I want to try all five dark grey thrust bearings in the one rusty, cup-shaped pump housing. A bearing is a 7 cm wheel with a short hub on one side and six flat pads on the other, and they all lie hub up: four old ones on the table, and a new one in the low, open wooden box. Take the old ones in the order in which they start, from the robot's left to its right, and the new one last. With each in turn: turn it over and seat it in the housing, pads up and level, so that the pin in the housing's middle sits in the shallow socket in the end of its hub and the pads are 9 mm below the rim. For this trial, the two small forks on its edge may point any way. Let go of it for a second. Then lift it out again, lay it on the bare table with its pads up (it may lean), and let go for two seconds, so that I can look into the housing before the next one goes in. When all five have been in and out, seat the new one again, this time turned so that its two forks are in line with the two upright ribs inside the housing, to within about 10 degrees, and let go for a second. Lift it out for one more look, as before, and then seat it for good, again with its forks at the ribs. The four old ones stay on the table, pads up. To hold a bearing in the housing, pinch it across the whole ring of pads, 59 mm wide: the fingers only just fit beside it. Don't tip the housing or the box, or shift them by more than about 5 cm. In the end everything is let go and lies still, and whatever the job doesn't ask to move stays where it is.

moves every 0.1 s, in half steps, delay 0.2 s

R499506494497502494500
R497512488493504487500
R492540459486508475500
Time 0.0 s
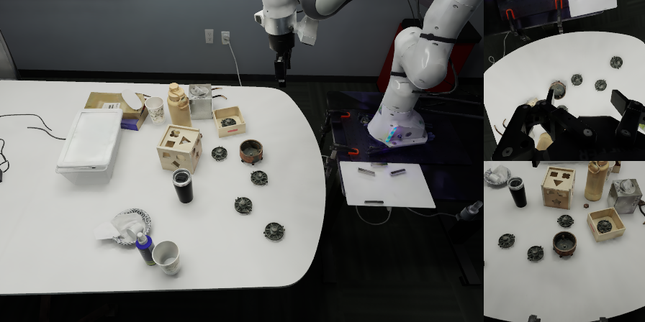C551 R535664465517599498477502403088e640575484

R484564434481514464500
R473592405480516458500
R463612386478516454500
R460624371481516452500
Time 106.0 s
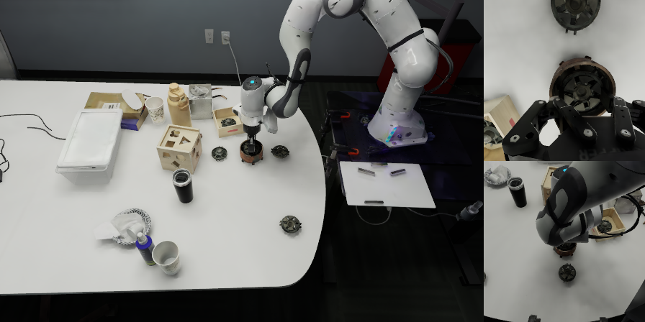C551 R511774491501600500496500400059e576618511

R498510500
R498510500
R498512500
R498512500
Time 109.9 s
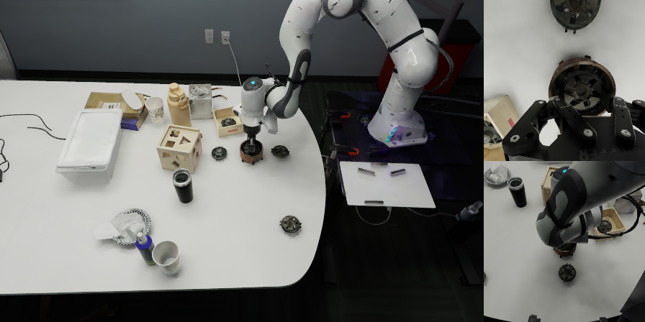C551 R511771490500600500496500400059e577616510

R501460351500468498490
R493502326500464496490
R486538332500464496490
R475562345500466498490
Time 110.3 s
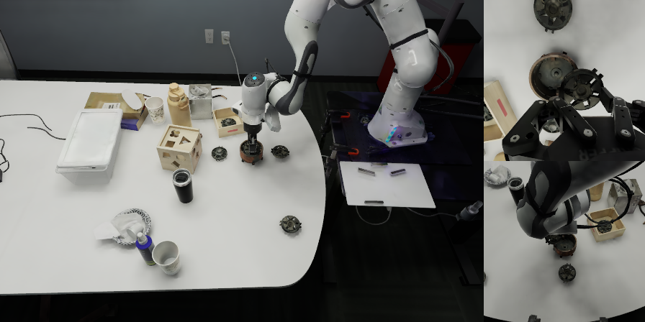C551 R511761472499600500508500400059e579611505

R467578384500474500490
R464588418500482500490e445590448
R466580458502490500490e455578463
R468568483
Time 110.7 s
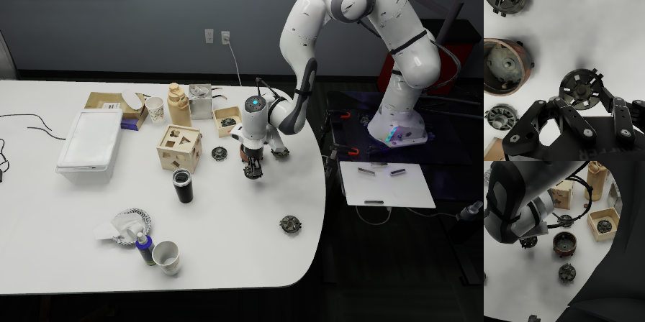C551 R511769450501600499524499403059e573617495

R471544493
R472524497
R476510498
R478504496
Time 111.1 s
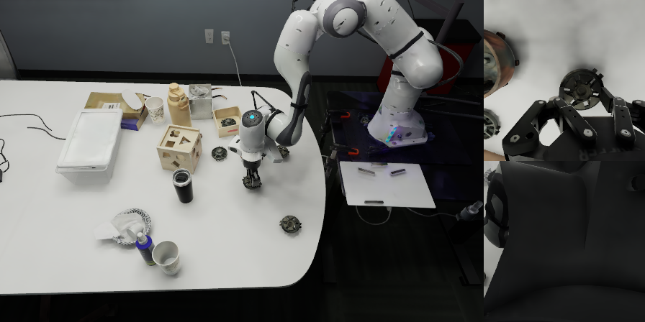C551 R510777449502600501525500403059e569623491

R480510496
R482516496
R484520494
R488522495
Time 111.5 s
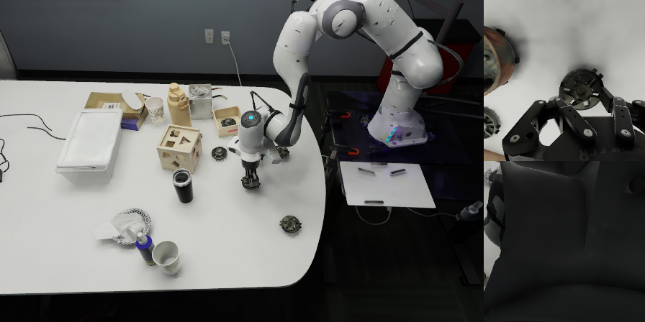C551 R508777449501600501525500403059e569625491

R488518495
R488512495
R488508495
R488504495
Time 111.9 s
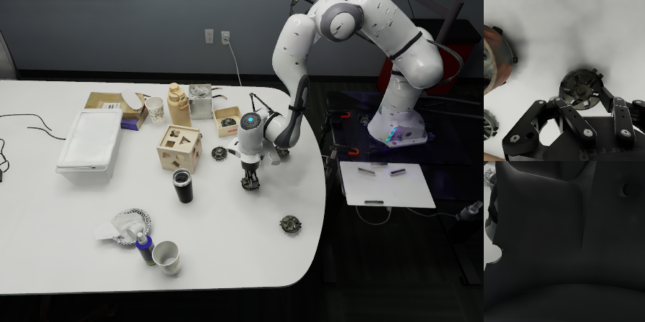C551 R508779449501600501526500403059e568626491

R488504495
R490504497
R494504497
R496504500
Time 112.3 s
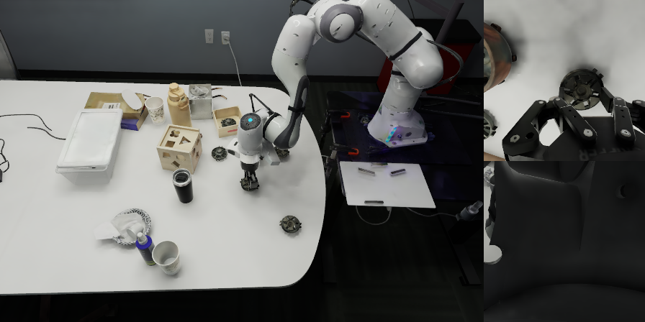C551 R507780448500600500526500403059e568627491

hold
hold
R500502500500500500518
R500502500500500500518
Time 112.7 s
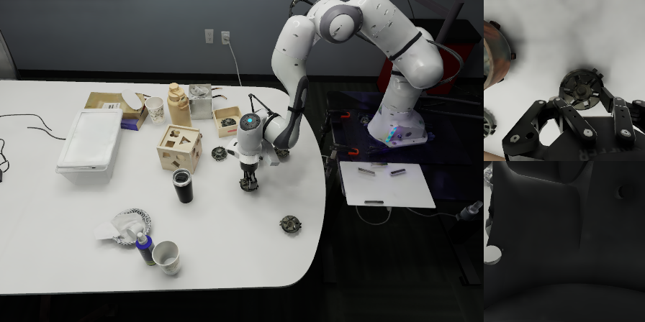C551 R507780448500600500526500403059e568627491

R500502500500500500518
R502502500500500500512
R504502500
R506502501
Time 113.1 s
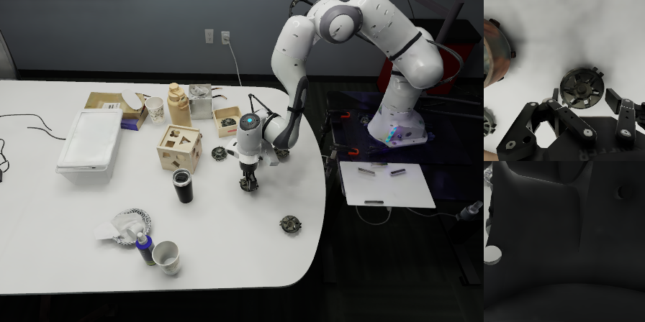C551 R506780448500600500526500403077e568627491

R504500500
hold
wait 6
R502482502500498500511
R500466504502496500511
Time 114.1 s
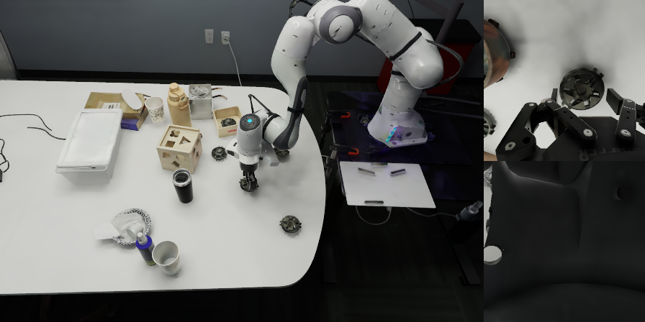C551 R507780448500600500526500403077e568627491

R488444517516478502509
R481422528528460505500
R471422545546440503500
R464426557558426502500
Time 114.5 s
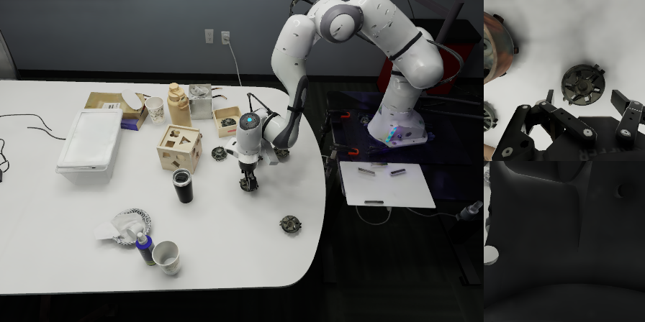C551 R504776449497600504533505406088e569625489

R457444566567418495500
R449458569571414491500
R445474569574416481500
R441484571577418477500
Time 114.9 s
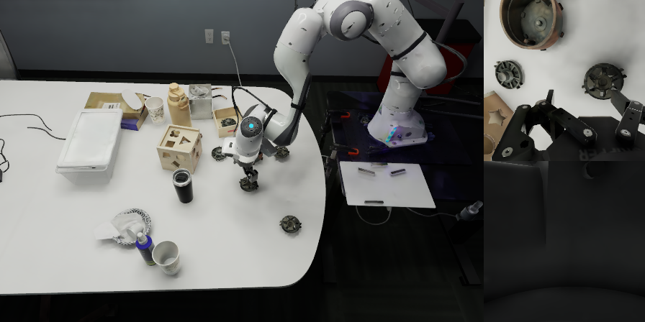C551 R499768457490595531565530430088e571621481

R439496568579422470500
R437506566580426464500
R435518568581434456500
R433524568581438452500
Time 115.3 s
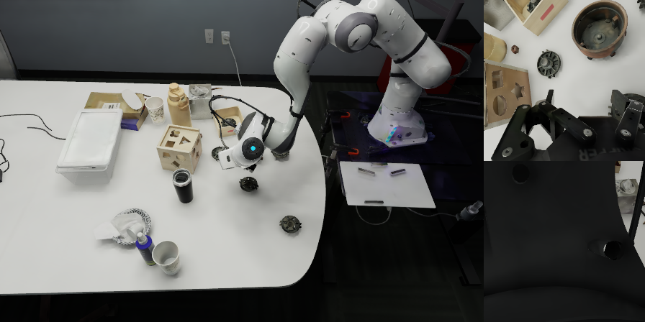C551 R491764467481578559589540477088e570625471

R435534570577448451500
R439542570575456451500
R447554565562468458500
R456562558550478465500
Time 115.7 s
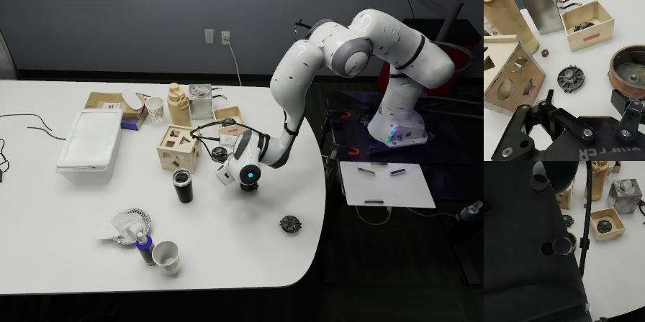C551 R483766477474555579596520517088e568638463

R467558545533488475500
R476550536522496484500
R486532523513500489500
R493518513509502493500
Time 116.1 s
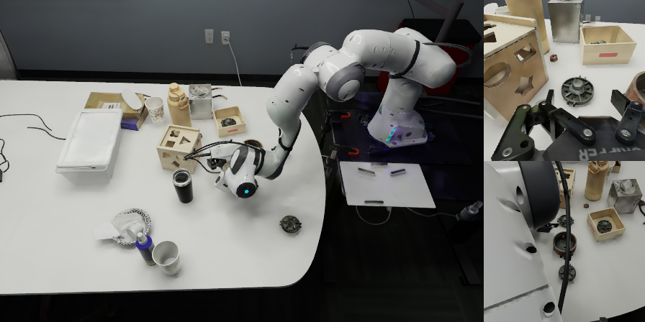C551 R478774484471543586595504530088e567652460

R499508508507502493500
R503504508505502494500
R505504509505504494500
R509506509505504494500
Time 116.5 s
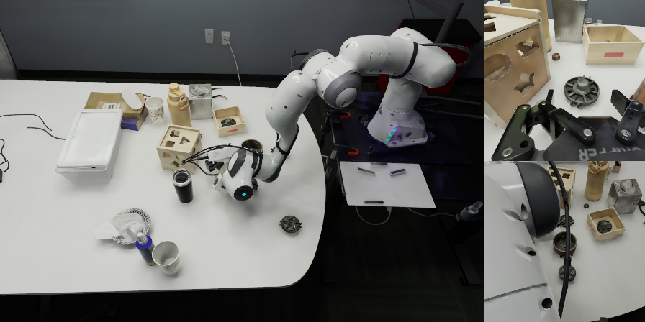C551 R476775485471542586595503531088e567657460

R507508509503504494500
R508508505
R508506503
R506504501
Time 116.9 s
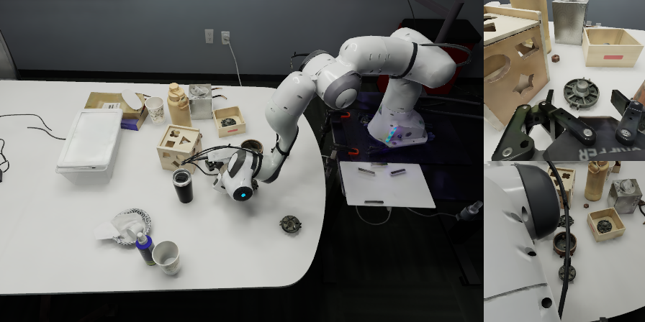C551 R476776486472540587595500531088e567658459

R506502501
R504502500
R504502500
hold
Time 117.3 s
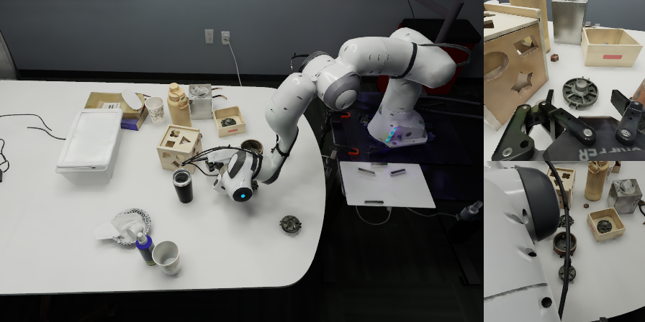C551 R477776486473540587595500530088e567659460

hold
hold
hold
hold
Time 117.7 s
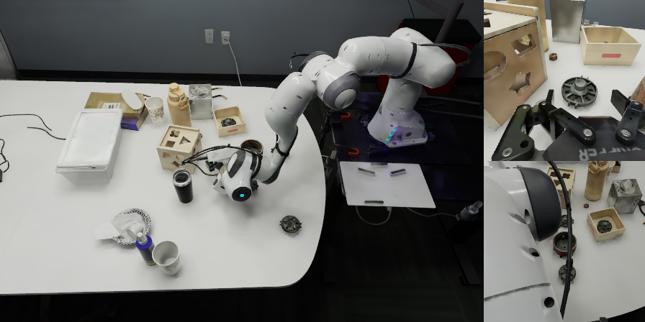C551 R477776486474541587596500529088e567659460

hold
R500502504
R499506510
R496518522
R491528533
R488536543
R481542548
R476538544
R472534539500494502500
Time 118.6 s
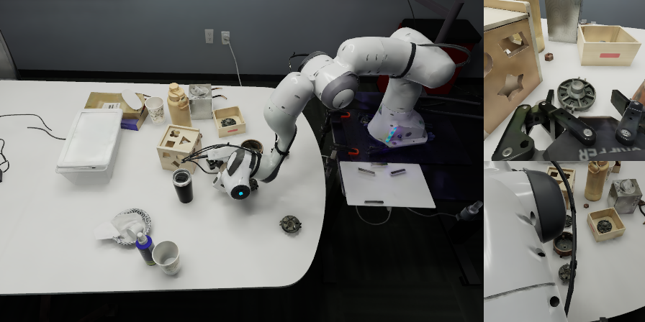C551 R478779490476541588596499527088e566661462

R471524527500492502500
R472518517502492502500
R477512508502490502500
R478510502502490504500
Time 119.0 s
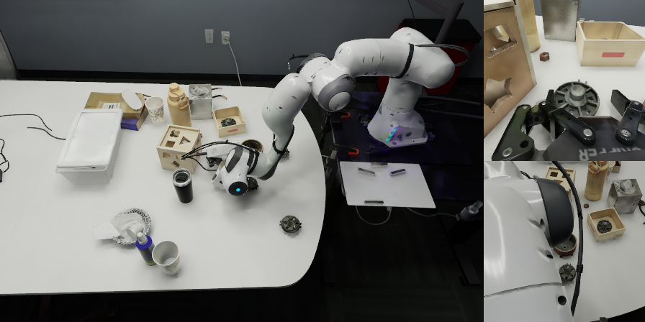C551 R477782496478541588597498525088e566664464

R480508500500490504500
R480506500500490504500
R480506500500492504500
R482506500502492504500
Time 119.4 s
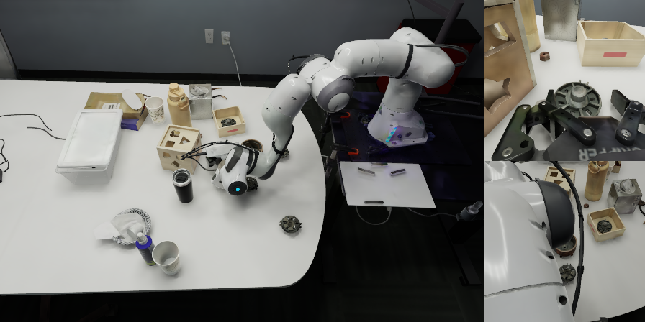C551 R476783497477541588597498526088e566665465

R486506501502494504500
R490504499
R494502497
R496500498
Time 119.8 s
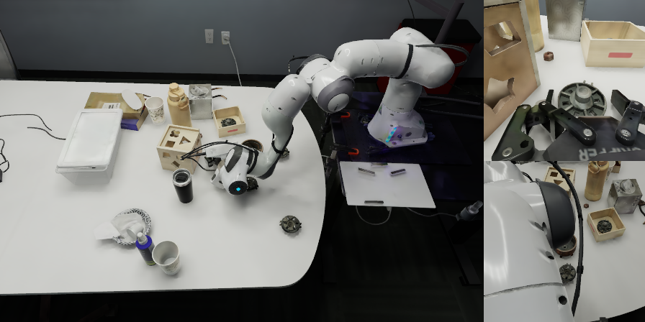C551 R474784497475541588596499528088e566666465

hold
hold
hold
hold
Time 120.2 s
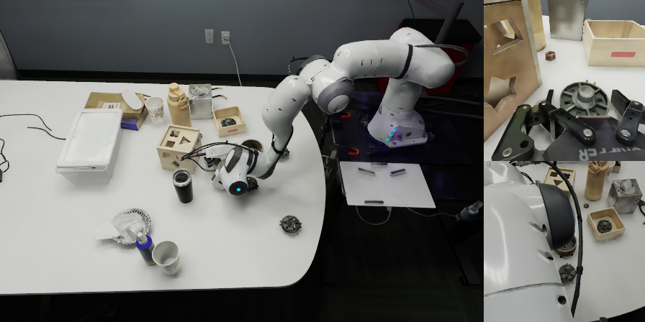C551 R474784497473541587596500529088e566667465

hold
hold
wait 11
R504500500500500498460
R504500500500500498460
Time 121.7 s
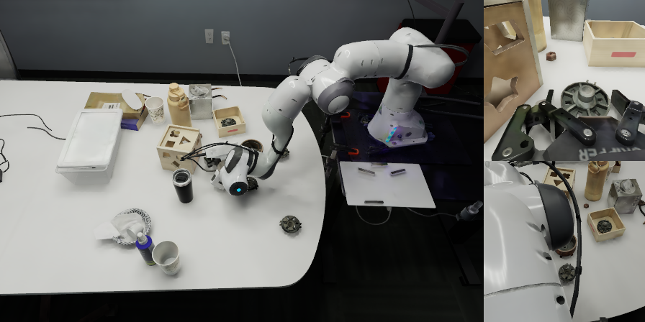C551 R474784497473540587596500529088e566667465

R504500500500500498460
R504498500500500498460
R502498500498500498460
R502498500500500498460
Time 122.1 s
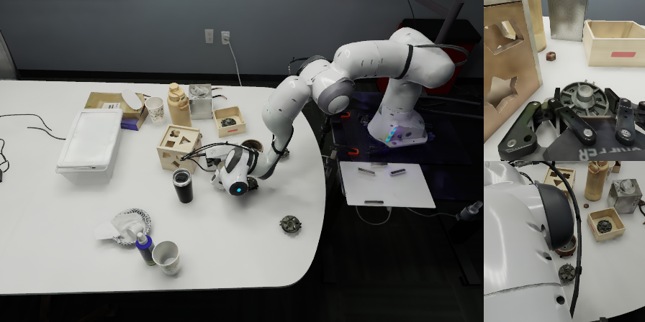C551 R474784497473540588596500529070e566667465

R502500500498500498460
hold
hold
hold
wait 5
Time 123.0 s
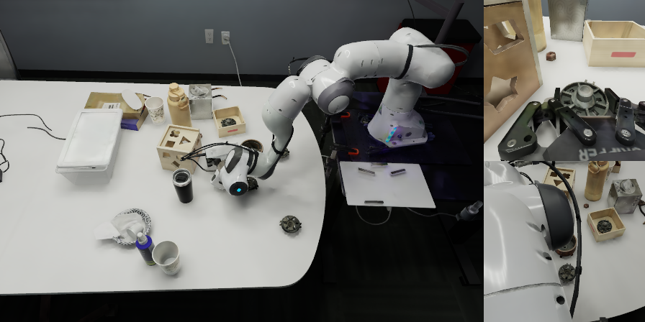C551 R474784497473540588596500529070e566667465

R504486500494500499490
R504472500490500499490
R512442503474500497490
R517414508462502498490
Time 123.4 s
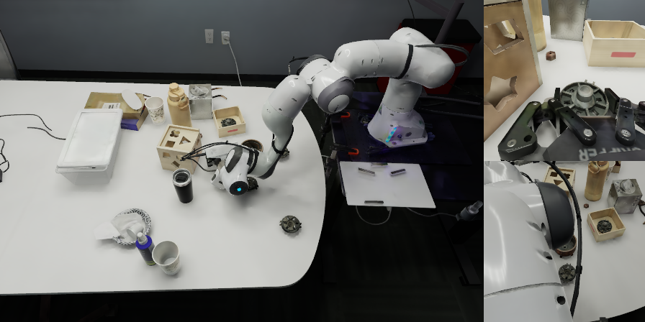C551 R474784497473542587595499530070e565662466

R535398515444504496490
R554390523432504495490
R577402530424506495490
R593416533420506492490
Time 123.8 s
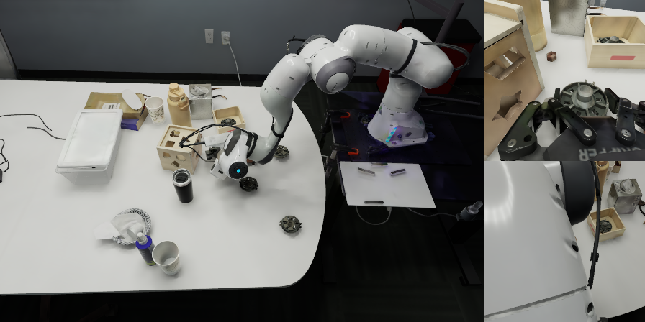C551 R474775498474562574595504530070e565645475

R603434532419506490490
R602448528419504488490
R598460528421504488490
R590468527423502490490
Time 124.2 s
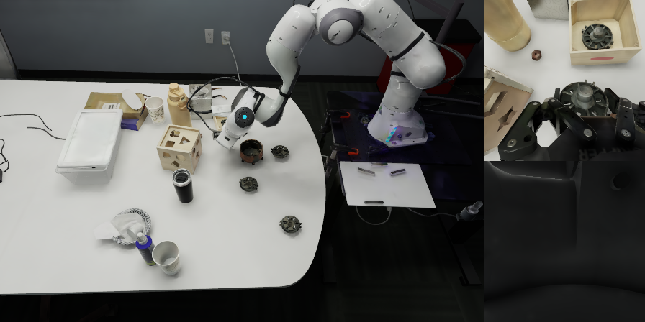C551 R487767503480589542597511523070e572622496

R584476526423502490490
R578482528423502490490
R574488527421502490490
R566492527418504492490
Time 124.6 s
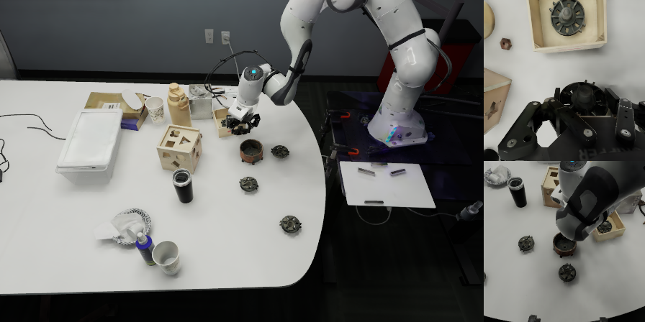C551 R502764507489599503598511516070e584615521

R562504526417504490490
R554512523415504490490
R544522520412506491490
R534528521412506491490
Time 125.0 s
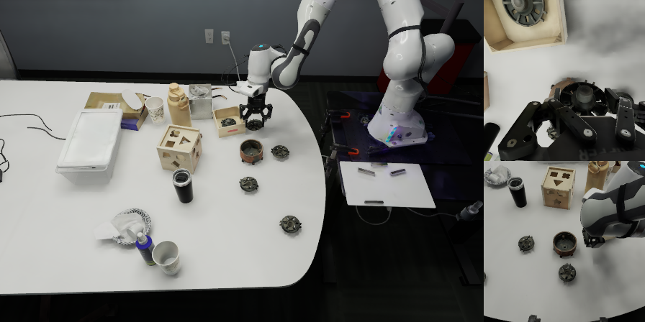C551 R518763513497594466599507510070e602622546

R520542522416508492490
R512552523420508492490
R498564518432506493490
R489570513442506494490
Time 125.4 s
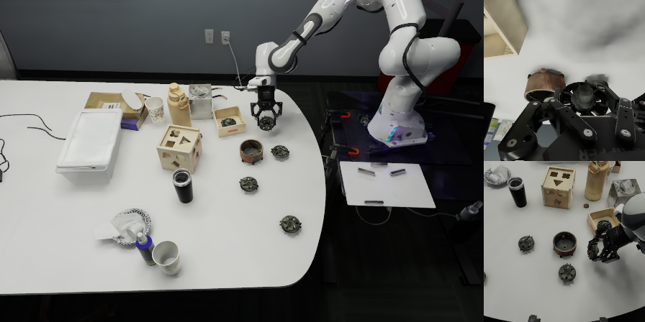C551 R530767516503574433600501506070e617640561

R479566510458504496490e472628495
R477562508470504497490e463596486
R479546510482502498490
R481530512490500497490
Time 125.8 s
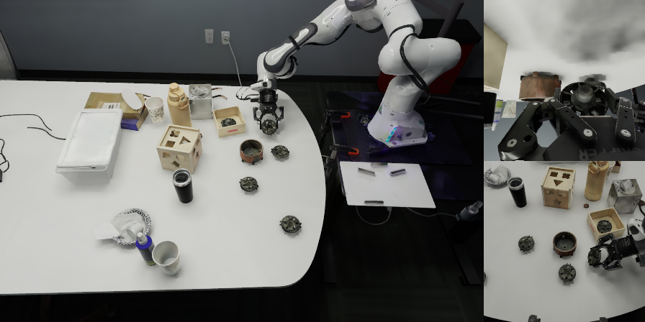C551 R531774516502556417600501503070e620656564

R485516513494498497490
R490512515
R493518513
R495524514
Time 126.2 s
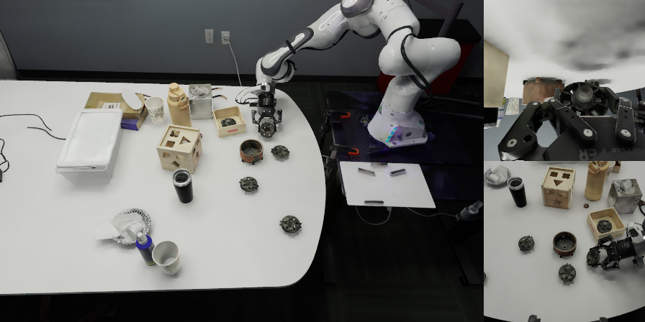C551 R529776516502554416600501503070e617661563

R493528513
R493528511
R495524512498502498518e477512490
R495518514498500498518e479508492
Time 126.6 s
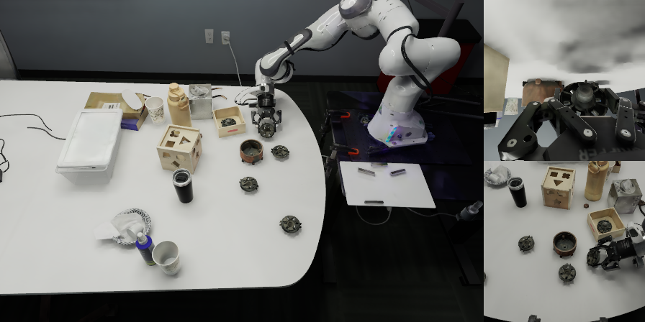C551 R529778516503553415600500504070e616662563

R494516516500500498518
R496514518502500498512
R498514518
R500516518
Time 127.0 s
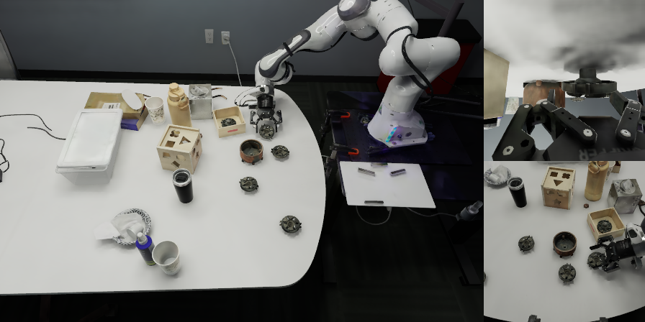C551 R529779515503552415600500503088e615663562

R500514516
R501510512
R500506504
hold
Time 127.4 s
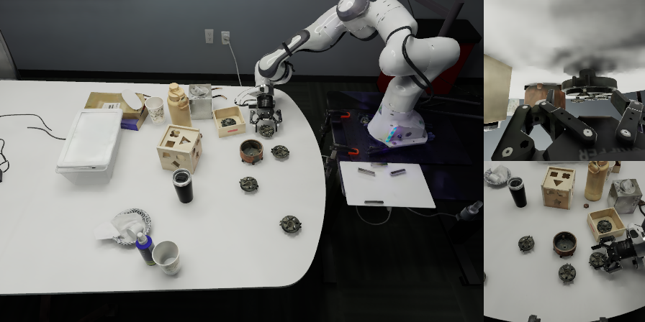C551 R529780518503553415600500503088e614663562

hold
hold
hold
hold
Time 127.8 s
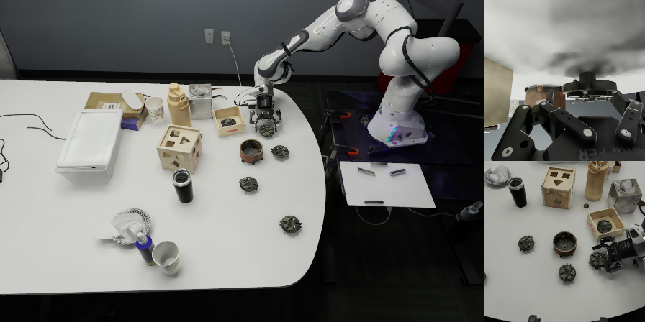C551 R529780518504553415600499504088e613662562

R502492500506500501500
R500482500514500501500
R502470504536500502500
R501458508556500504500
R509454513578498502500
R517452516593498499500
R524460518601498498500
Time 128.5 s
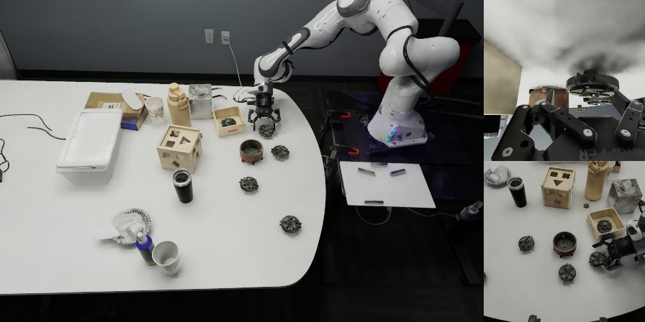C551 R526778520501567426600502503088e611652560

R528466521605500498500
R528468523602500500488
R522466524598500504488
R514462519584500506491
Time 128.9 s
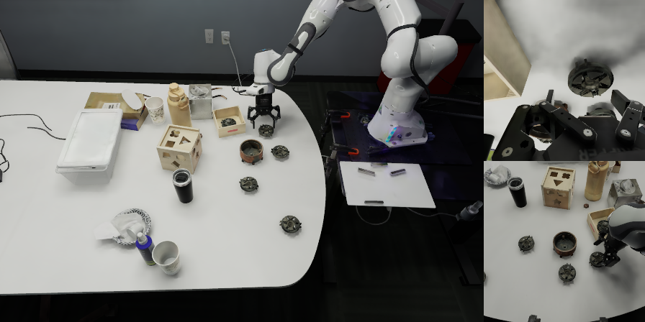C551 R527778523503594466600499504086e601630548

R509462511570502507500
R510468501548504507500
R515480493531504507500
R521492490516504506500e482480438
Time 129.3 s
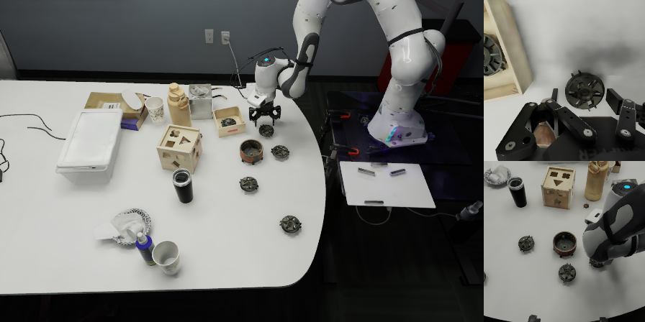C551 R526774528502600507600497505076e585615524

R525500490504504504500
R527504487
R526504482496502504500
R526504480496502504500
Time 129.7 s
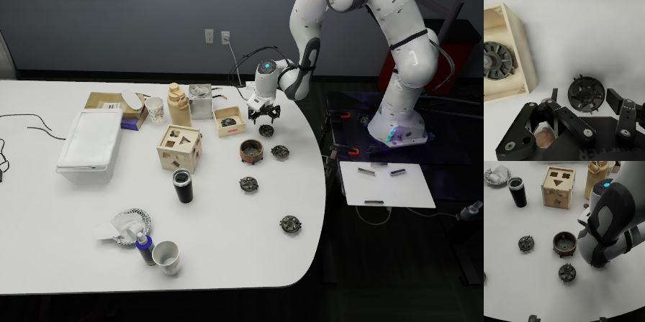C551 R525772529501599516600498505076e581612514

R522502480
R514500485
R505496490
R498496498
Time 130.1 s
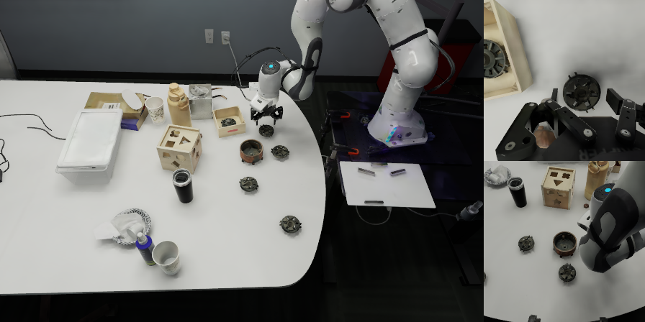C551 R528773527500599514600499504076e582612514

hold
hold
hold
hold
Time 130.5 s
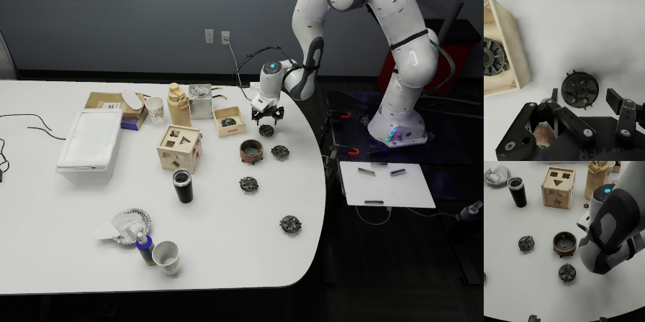C551 R529773527499599514600500504076e582611514

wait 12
R500506500496500500500
R500510498492500499500
R503520494484500498500
R503530494476500500500
R502538498476500500500
R502542500480500500500
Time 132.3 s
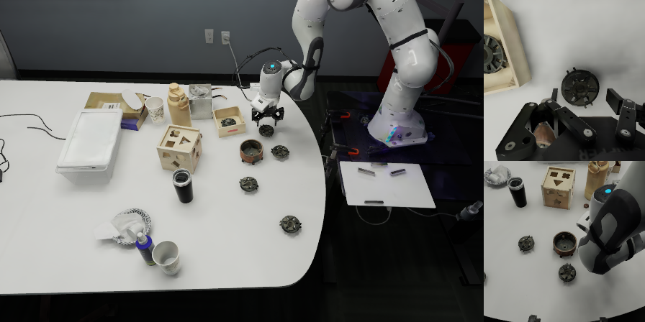C551 R529774525500599511600500504076e582612516

R498536500486500501500
R492528495490500501500
R489516493492500501500
R489508493494500501500
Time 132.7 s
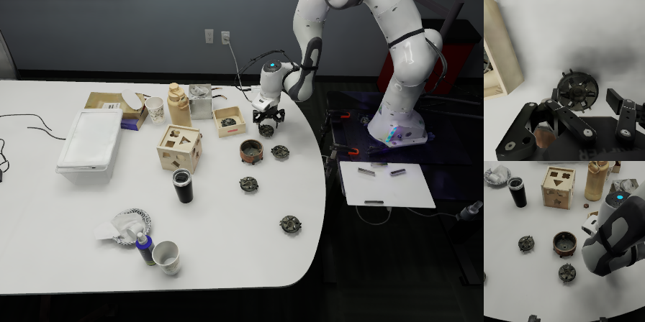C551 R531779526501600503600499503076e584616523

R490502497
R494500499
R496500500
hold
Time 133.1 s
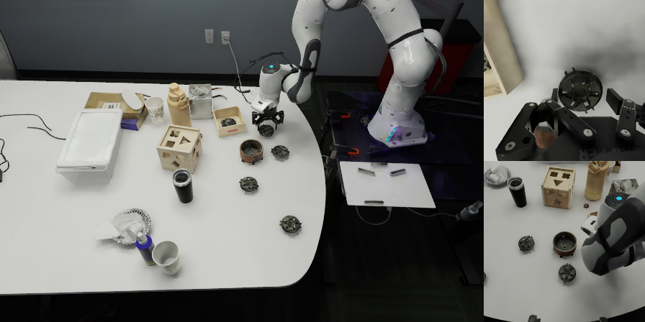C551 R530780525501600503600499503076e583618524

hold
hold
hold
hold
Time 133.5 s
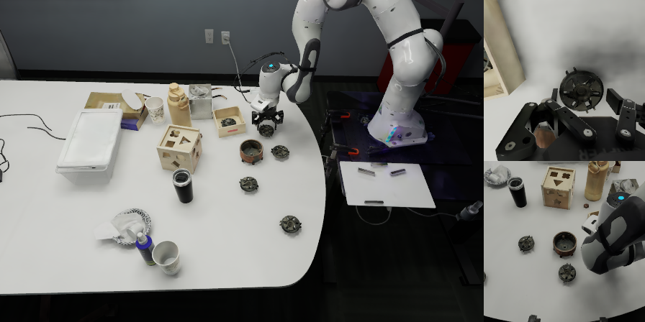C551 R529780525500600501600500503076e583618525

hold
hold
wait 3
R500500502500500500460
R500500502500500500460
